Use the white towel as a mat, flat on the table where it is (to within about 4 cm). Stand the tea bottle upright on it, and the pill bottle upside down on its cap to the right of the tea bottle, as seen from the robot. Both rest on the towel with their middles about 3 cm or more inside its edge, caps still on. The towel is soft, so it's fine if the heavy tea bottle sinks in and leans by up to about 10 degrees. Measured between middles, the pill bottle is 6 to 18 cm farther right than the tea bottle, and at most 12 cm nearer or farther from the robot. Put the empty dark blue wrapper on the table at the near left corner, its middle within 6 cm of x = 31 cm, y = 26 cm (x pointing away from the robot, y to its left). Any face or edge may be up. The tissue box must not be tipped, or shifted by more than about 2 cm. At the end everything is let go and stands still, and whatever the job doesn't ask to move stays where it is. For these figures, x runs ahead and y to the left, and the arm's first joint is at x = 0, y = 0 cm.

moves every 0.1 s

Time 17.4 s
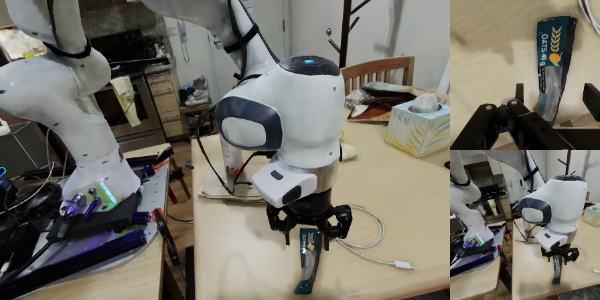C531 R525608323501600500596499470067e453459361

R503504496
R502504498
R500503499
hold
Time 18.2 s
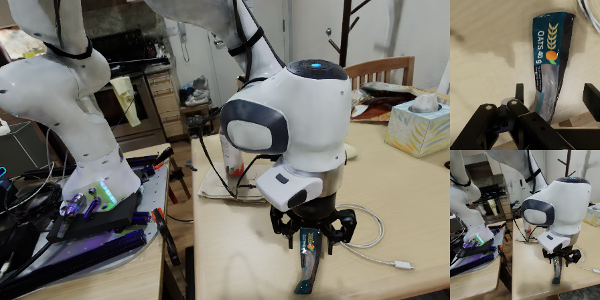C531 R526609322500600500596500470067e454460361

R499499501
R499499501
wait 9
R499502501
R500504502500501500500
R500506502
R500509503
R500512503500501500500
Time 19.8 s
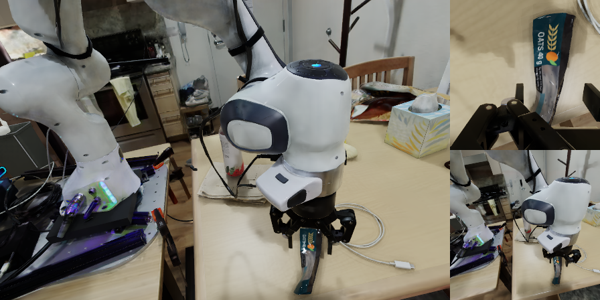C531 R526609322500600500595500470067e454460361

R501513502
R502515501499501500500
R503516501
R504516500
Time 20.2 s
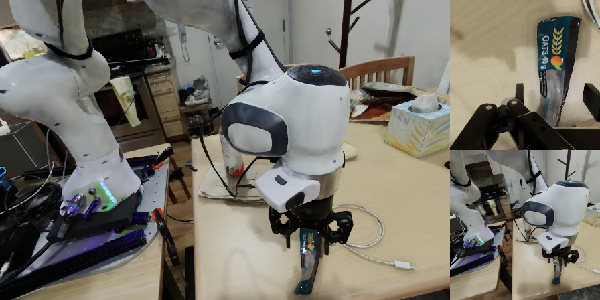C531 R525611324499600501595501469067e455461361

R505516498
R505517497
R505516496
R506516496
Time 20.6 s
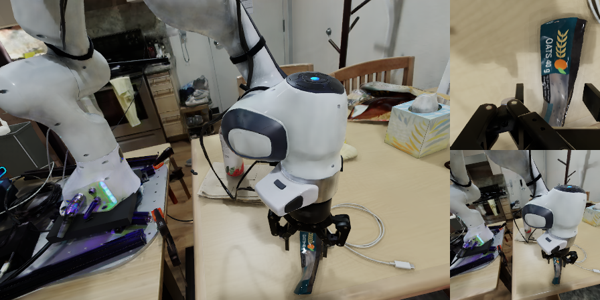C531 R524614324498600500595502469067e456462361

R506515496
R507515496
R508515496
R508516496
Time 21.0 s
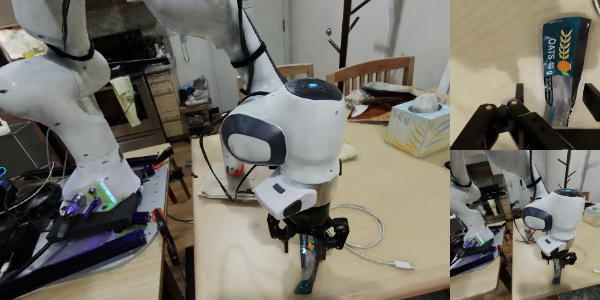C531 R524616324498600500595502469067e457464361

R508516496
R508516496
R508516496
R509516496
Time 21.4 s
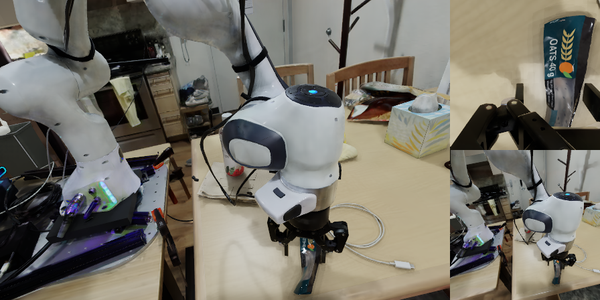C531 R524618324498600500595502468067e459465360

R509516496
R509517497
R508517497
R508517497
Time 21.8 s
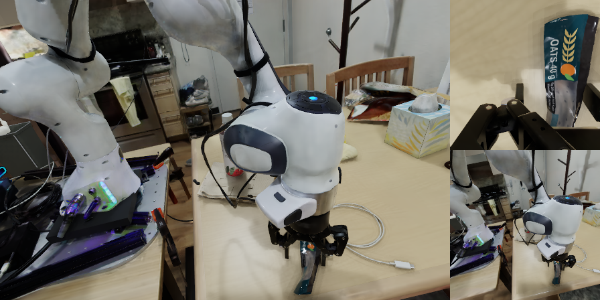C531 R524620324498600500595502468067e460466360

R508516497
R509516497
R508517498
R508519498
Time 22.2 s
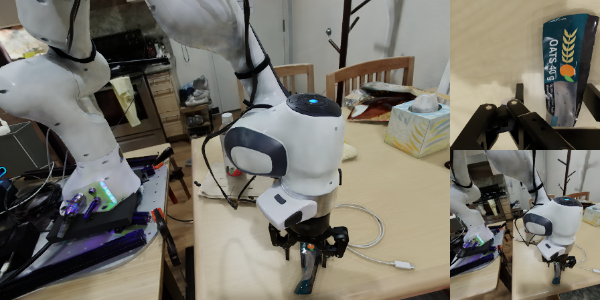C531 R524621323498600500595501468067e460467360

R507521498
R500500500500500500500
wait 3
R500496500
R500492500
R500491500500500500486
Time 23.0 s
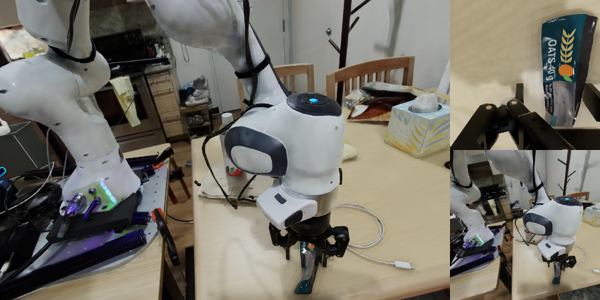C531 R524620323499600500595501468066e460467360

R500491500500500500486
R499494500500500500460
R498497500500500500460
R498499500500500500460
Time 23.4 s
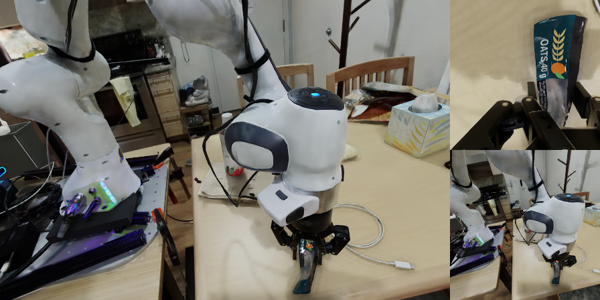C531 R525618323499600500595501468040e459466360

R497499500500500500460
R497500500500500500464
R496501500500500500467
R496502500500499501469
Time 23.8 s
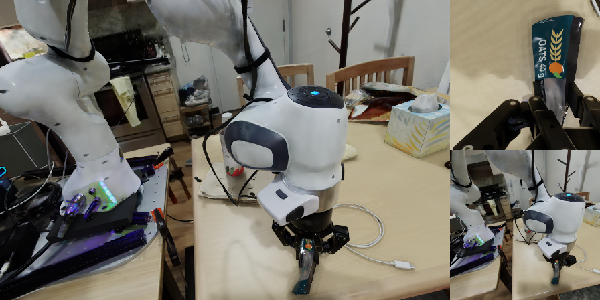C531 R525618323499600500595501467032e459465360

R497502500499499500469
R497502500499499500469
R498502500
hold
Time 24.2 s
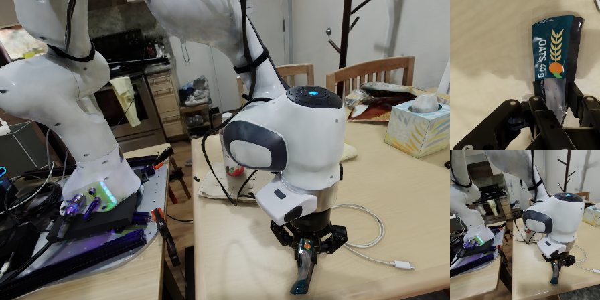C531 R524618324499600500595501468032e459465360

hold
hold
hold
hold
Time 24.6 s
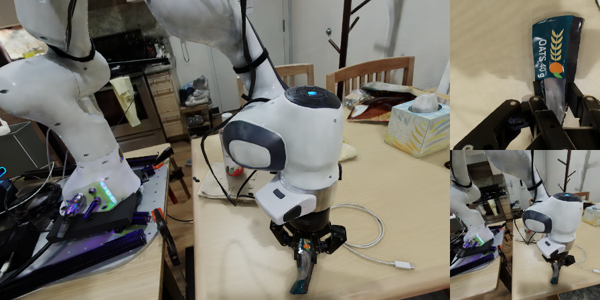C531 R524618324499600500595501468032e459465361

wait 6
R501488499
R501475499
R501454509
R501434518500498500490
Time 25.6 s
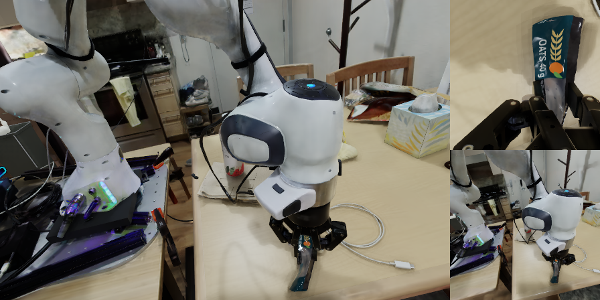C531 R524614324499600499595500468031e456462363

R500426540501496501490
R498426558501495501490
R496435572500495501490
R494444578499495501490
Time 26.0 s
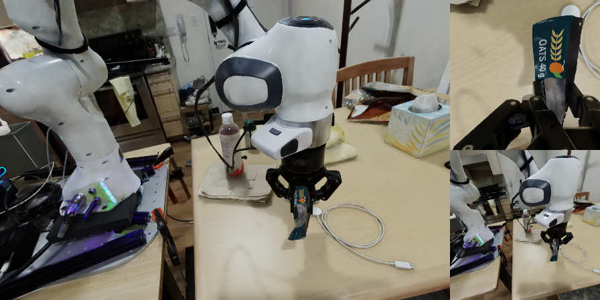C531 R526596341499600500597501474031e446451371

R493450580499494500490
R493452579499494500490
R494452577499494500490
R495451575499495500490
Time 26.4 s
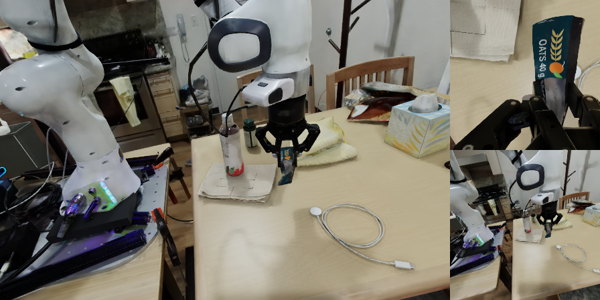C531 R524584366499600501598501482031e435445380

R497450575499495500490
R498450574499495500490
R498450574499495500490
R499451574498495499490
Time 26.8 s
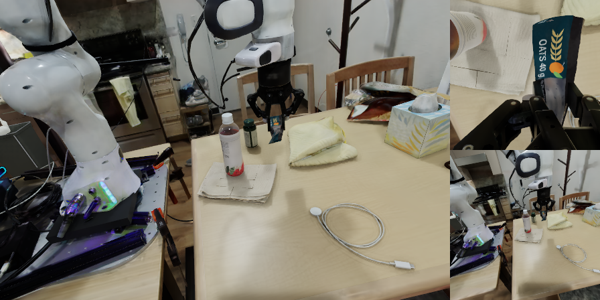C531 R523573390498600501599502490031e425441385

R499453575498494499490
R499455576498494499490
R495462577498494500490
R490469578498494500490
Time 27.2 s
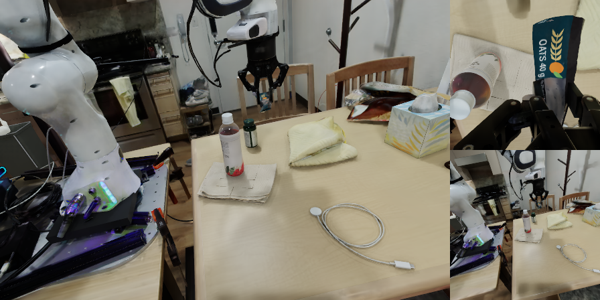C531 R520563415499600501600501498031e419440388

R480483576499494500490
R472495574499494500490
R462511565499495500490
R454523557500496500490
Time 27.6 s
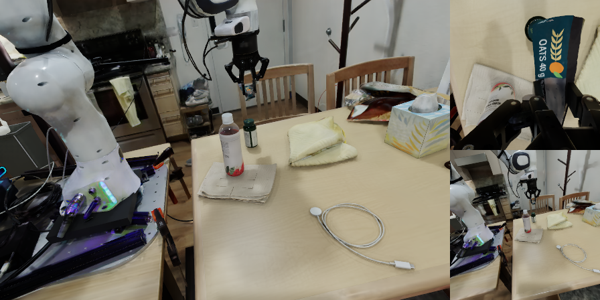C531 R509564437498600499600502507031e417439392

R450536546500496499490
R448544539501497498490
R447550533501498498490
R447553531502498498490
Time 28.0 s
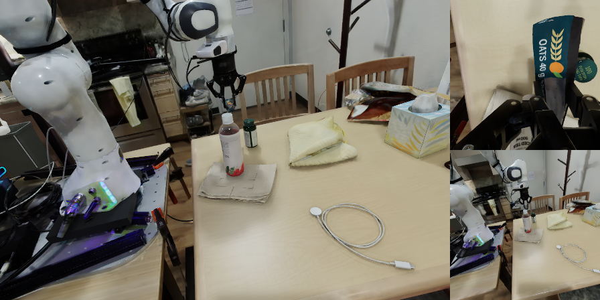C531 R491578447498600498599502513031e416440395

R448554531502498499490
R449555531501498499490
R455554530501498499490
R461555530501498499490
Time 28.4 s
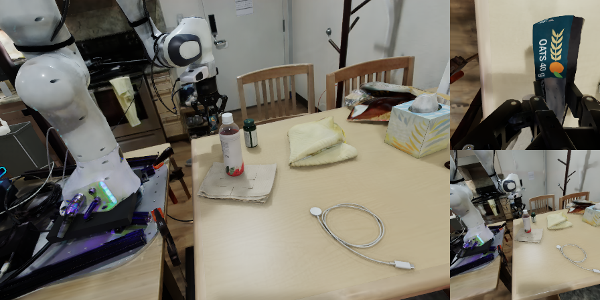C531 R473595453499600498598502517031e422442400

R472553527
R481552524
R493548519
R501544516502501499490
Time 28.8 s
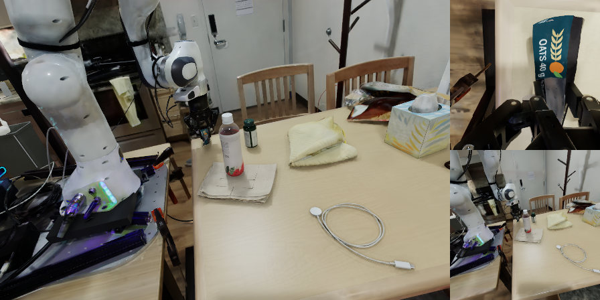C531 R463609456499600498598502520031e433448408

R508535515
R512528516
R513517516
R514509516
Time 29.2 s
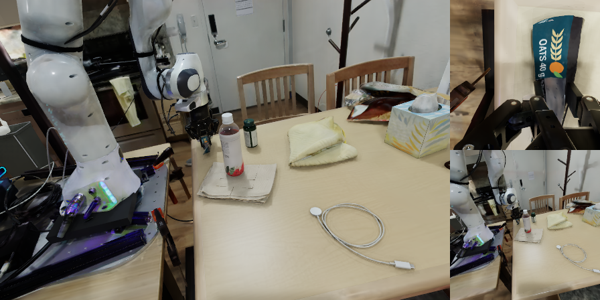C531 R463617457498600498598502520031e439453414

R513504515501502499528
R513502514501502499528
R512502513501502499528
R512502512501502499521
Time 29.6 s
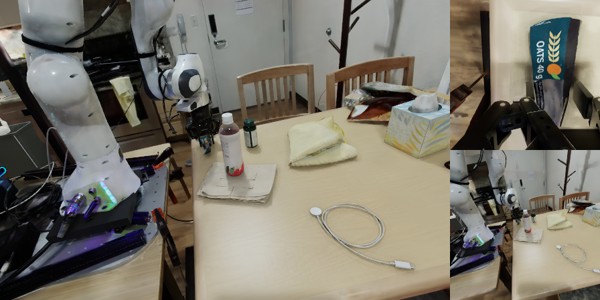C531 R464617458499600499598501519052e439453414

R510502510501502499511
R506502506
R503501503
hold
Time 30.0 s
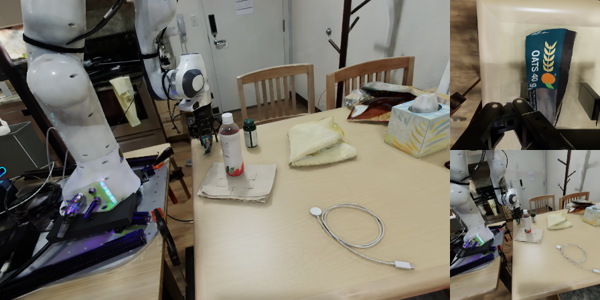C531 R466618461499600500598501518058e441455415

hold
R500498498
R500498498
R500498498
R499498498
R499498498
R499498498
R499498498
R499498498
R499498499
R499498499
R499498499
R499498499
R499498499
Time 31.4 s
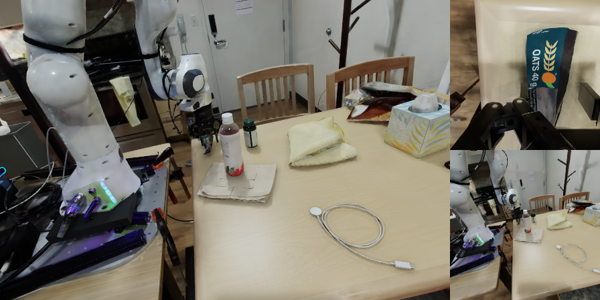C531 R466618460499600500598501518058e441455415

hold
hold
hold
hold
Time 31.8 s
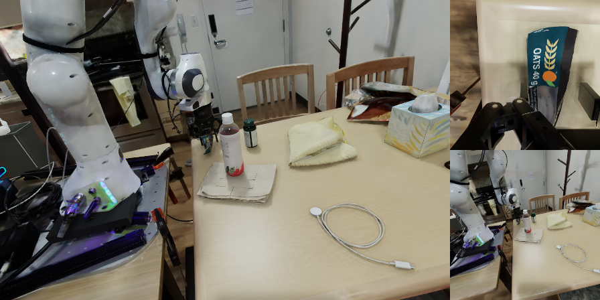C531 R466618460499600500598501518058e440454415

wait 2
R500490500
R500479500
R506460499498499500500
R511444498495498499500
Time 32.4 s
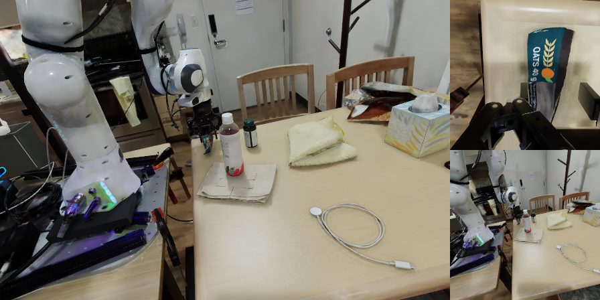C531 R466613460499600498598502518058e437451411

R528438495488495497509
R543438494482492494509
R555447497477491493515
R561458501475490492507
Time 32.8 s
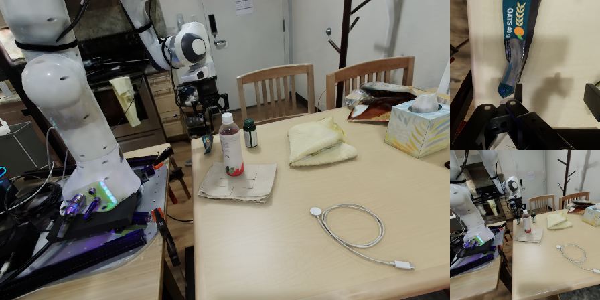C531 R478594456506598479597500526072e428445405

R562470504475490492512
R562480505475491492506
R555493507478492493511
R550504509481493494507
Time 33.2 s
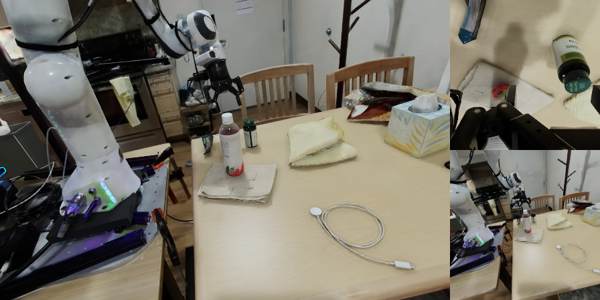C531 R495583453518588456593499537084e430446408

R537518511486496496506
R527528512490498497500
R516528512495499499500
R510523511
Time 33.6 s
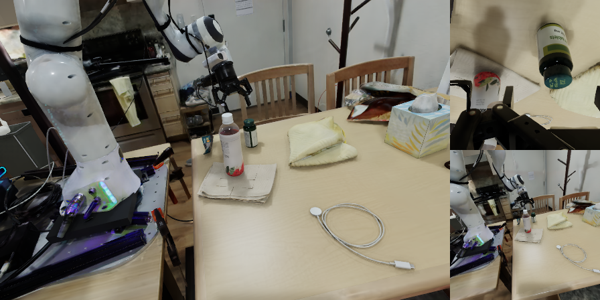C531 R502586453522583448592500540087e436451413

R506516511
R505511510
R504510510
R503510509
